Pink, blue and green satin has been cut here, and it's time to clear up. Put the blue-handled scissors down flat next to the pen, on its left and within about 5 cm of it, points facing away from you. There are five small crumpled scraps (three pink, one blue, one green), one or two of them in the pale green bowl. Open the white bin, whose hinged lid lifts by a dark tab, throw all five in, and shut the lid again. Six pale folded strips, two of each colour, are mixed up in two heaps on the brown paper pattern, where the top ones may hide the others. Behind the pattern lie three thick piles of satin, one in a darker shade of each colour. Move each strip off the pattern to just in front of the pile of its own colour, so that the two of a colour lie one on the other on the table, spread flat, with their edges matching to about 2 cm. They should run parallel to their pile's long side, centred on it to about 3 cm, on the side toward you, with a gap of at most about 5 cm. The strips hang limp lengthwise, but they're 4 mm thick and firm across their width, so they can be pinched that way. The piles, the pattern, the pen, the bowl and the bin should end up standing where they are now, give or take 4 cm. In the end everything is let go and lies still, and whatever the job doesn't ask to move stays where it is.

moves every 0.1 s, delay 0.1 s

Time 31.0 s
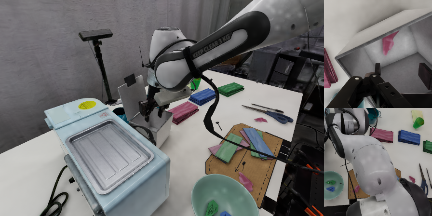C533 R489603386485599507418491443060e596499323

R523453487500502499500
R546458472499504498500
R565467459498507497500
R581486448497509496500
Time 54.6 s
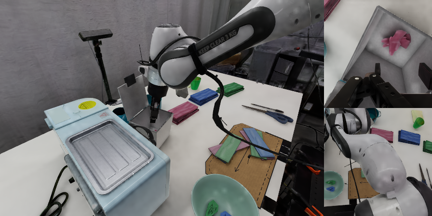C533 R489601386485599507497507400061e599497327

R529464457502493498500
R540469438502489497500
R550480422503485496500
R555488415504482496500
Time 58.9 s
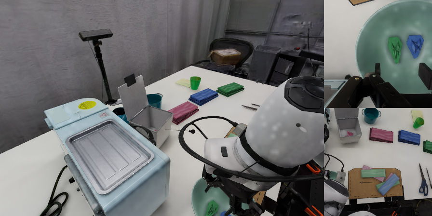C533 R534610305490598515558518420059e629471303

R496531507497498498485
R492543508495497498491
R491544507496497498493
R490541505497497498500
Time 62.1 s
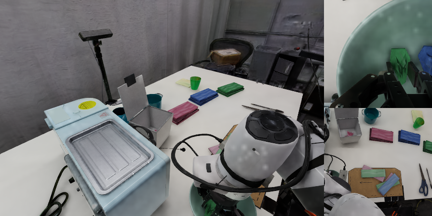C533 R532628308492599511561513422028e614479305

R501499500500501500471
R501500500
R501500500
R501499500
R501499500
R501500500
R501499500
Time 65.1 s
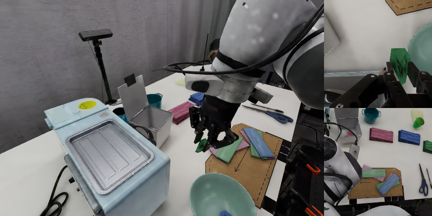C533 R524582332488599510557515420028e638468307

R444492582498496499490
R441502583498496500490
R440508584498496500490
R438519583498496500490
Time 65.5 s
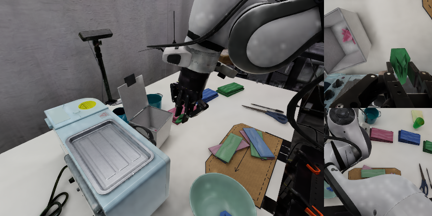C533 R512578356486598509557516420028e627473313

R437528582498497500490
R441544570498497500490
R445556559498496499490
R457558539498496499490
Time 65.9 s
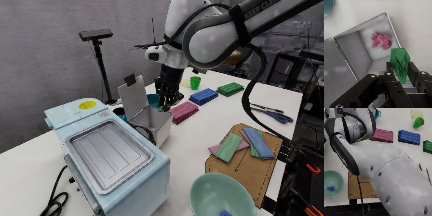C533 R499585378484598509557517419028e612483322

R465555524498496499490
R475542513498497501490
R480530508499497502490
R485516506499497503490
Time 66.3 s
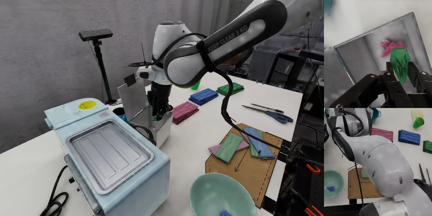C533 R493601385487599509558515420028e601495328

R487507505499497503490
R488502505499497503490
R489501505498497502490
R489501505498497502490
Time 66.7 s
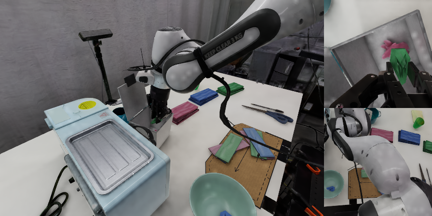C533 R492604385487599509558515420028e600496329

R491502505498498502490
R494503504
R497503502
R499502500
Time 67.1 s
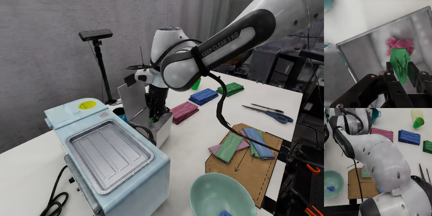C533 R489604386484599507559515421028e599498330

hold
R501499498
R501498498
R502499499
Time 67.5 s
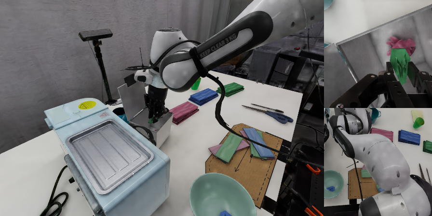C533 R489604386484598507559515421028e599499331

R502499499
R502499499
R502499499
R502499499
R502499499
R502499499
R502499499
R502499499
R502499499
R502499499
R502499499
R502499499
R502499499501500499532
R502499499501500500532
R502499500501500500532
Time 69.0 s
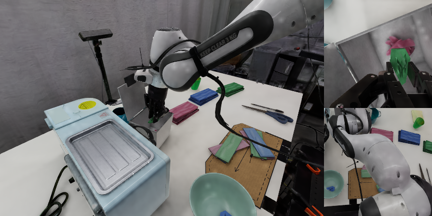C533 R489604386484599507559515421032e599499331

R502499501501500500523
R504490501501500500514
R505481500
R512464490500500499500
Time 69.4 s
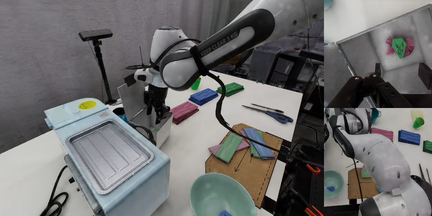C533 R489603386484599507559515421060e600497330

R519450480
R533451458498499497500
R545457440497498496500
R554473425496497494500
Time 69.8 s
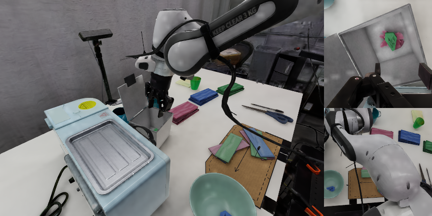C533 R493590380485599505561513422061e606490326

R559485417495497494500
R561496414495497493500
R561502415495497493500
R560507416496497492500
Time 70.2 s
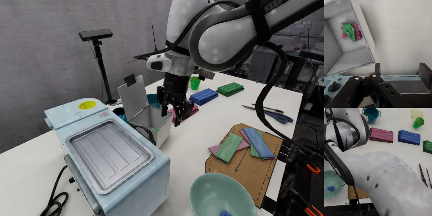C533 R507585356492600499564505424061e618478317

R558510417496497493500
R556514419497497493500
R554517420497498493500
R551523422498498494500
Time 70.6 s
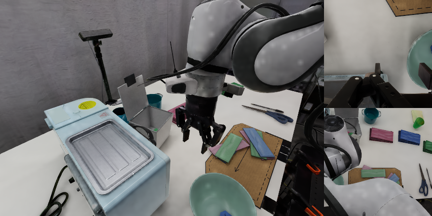C533 R524589330501600494568495427061e628472310

R548527424498499495500
R537535440
R526540455500501500500
R513540475
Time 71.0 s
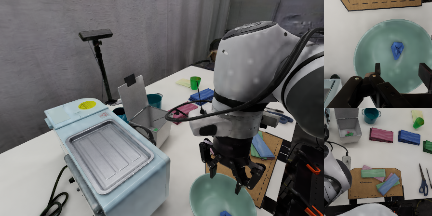C533 R539598308510599492569488429061e633470306

R503538488501501503500
R494526495500501503500
R489516498500501503500
R486508498500501503500
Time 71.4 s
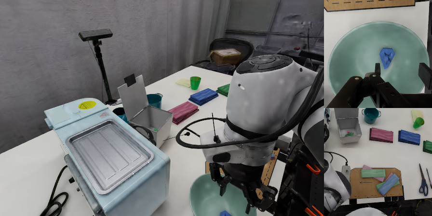C533 R544608303511599493569487429061e632470305

R486503498500501504500
R486502498500501504500
R486502498500501503500
R489503498
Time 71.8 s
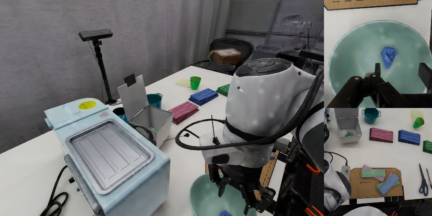C533 R543609303509599493569488429061e631470305

R492503498
R494502500
R496501501
R497500502
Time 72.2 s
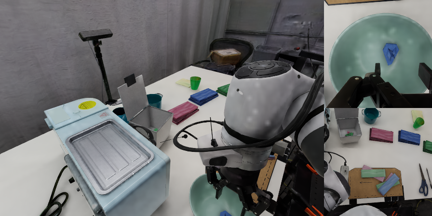C533 R541610303508599492569489428061e629471305

R499499502
hold
hold
R502499500
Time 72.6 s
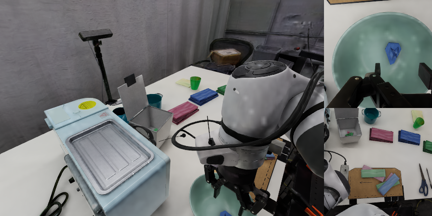C533 R540610303508599492568489428061e629471306

R502499500
R502499500
R502499500
R502499500
R502499500
R502499500
R502499500
R502499500
R502499500
R502499500
R501509501498501497500
R500518501495503495500
R499532501492504493493
R496543500490505492493
R494541499491503493495
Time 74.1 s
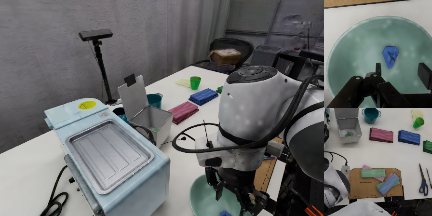C533 R542613303511599489566484426056e626473306

R493536497493501496500
R493526496496500498500
R493519495497500500500
R493514496
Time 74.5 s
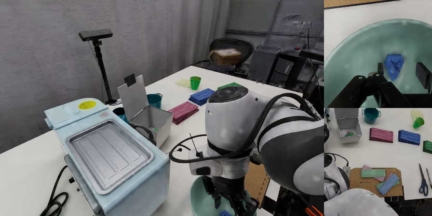C533 R543623303517597484563477426053e617477309

R493512497498500502500
R494512497498500503500
R494512497498500503500
R494511497498500503500
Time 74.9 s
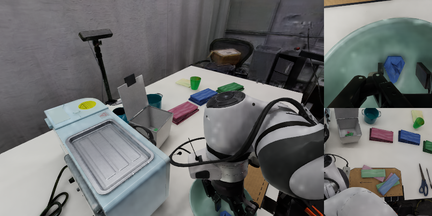C533 R543625302518597484563476426053e616478309

R495509498498500503500
R495507499498500503500
R495507499498500503500
R495506499498500503500
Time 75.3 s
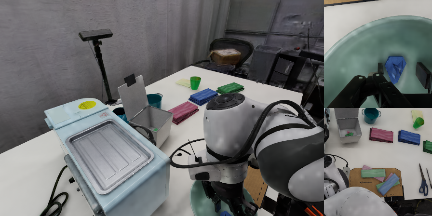C533 R543626302518597484563476426053e615478309

R495507499499500503500
R496506500
R498505500
R499502500
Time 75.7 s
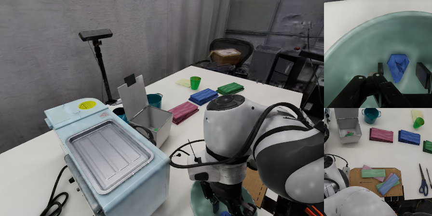C533 R542627302516597483563476426053e614479310

hold
hold
hold
R501499500500500500460
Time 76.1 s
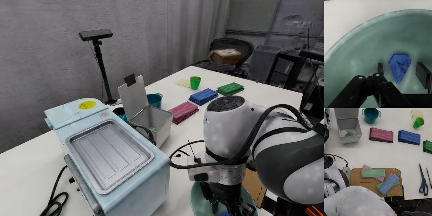C533 R542628302516597482563477426053e614479310

R501499500500500500460
R501499500500500500460
R501499500500500500460
R502499500500500499470
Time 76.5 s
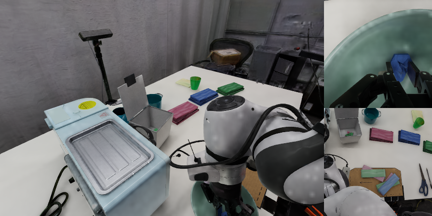C533 R542627302515597482563477426028e614479310

R502500500500500499472
R502500500500500499472
R502500500500500499472
R502500500
R502500500
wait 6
R500490502
R498481504
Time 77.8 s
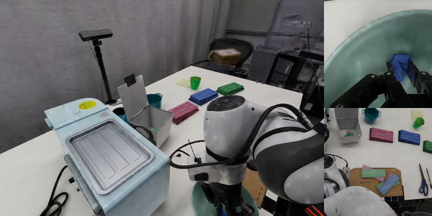C533 R542627302516597482563476426028e614479310

R493458508
R486436513
R478419523501499504490
R474410531501498506490
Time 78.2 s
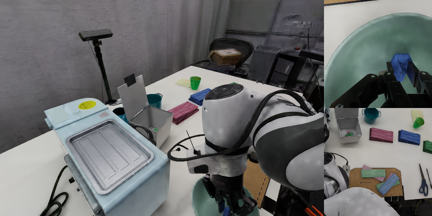C533 R542618303518597482563475427028e619476309

R468418546502496509490
R464428558503494510490
R458445570505492512490
R454457577506490512490
